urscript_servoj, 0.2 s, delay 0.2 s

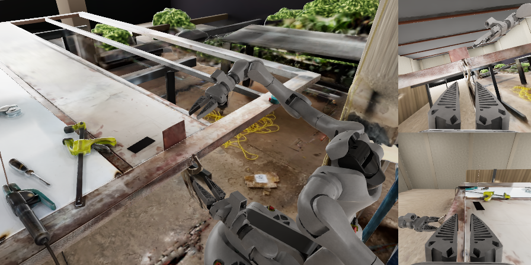R joints 13 -27 -44 -78 47 -50 67, 554 132 94, -1 94 -34, 100 1 0, 38. L joints 138 6 -27 -157 -14 -10 -13, 387 270 -92, 98 -17 14, -13 -96 -25, 50. Camera -136 821 641, 58 -60 -55, -72 -70 0
servoj([0.2265, -0.4774, -0.7606, -1.3548, 0.8159, -0.8812, 1.1683]) # right
rq_move(174) # right
servoj([2.4113, 0.0970, -0.4641, -2.7437, -0.2450, -0.1731, -0.2206]) # left
rq_move(150) # left

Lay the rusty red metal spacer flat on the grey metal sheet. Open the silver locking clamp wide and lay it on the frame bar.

servoj([0.2062, -0.4564, -0.7624, -1.3652, 0.8169, -0.8746, 1.1345]) # right
rq_move(171) # right
servoj([2.3665, 0.1247, -0.4404, -2.7467, -0.2264, -0.1219, -0.1947]) # left
rq_move(148) # left
